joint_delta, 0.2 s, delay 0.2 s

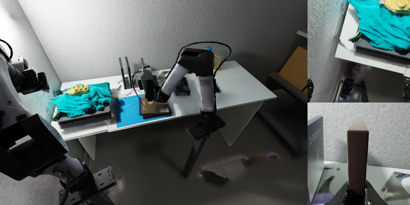R joints 43 108 40 59 61 0, 395 -144 149, 95 -31 -7, -30 -94 13, 14. L joints 12 77 99 -84 6 10, 275 357 314, 48 1 -88, 1 -100 -1, 94. Camera -275 158 669, 62 -33 -72, -47 -88 0

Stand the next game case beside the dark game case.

R435621614594388503486
